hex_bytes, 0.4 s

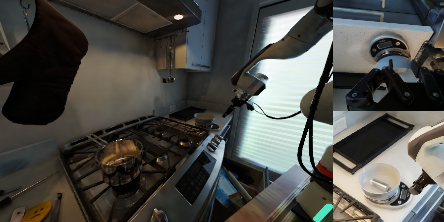R 458 281 832, -43 86 29, -57 0 -82, 44. Camera 426, 0 29 96, 100 0 0

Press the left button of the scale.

7D78067578057F37F800B
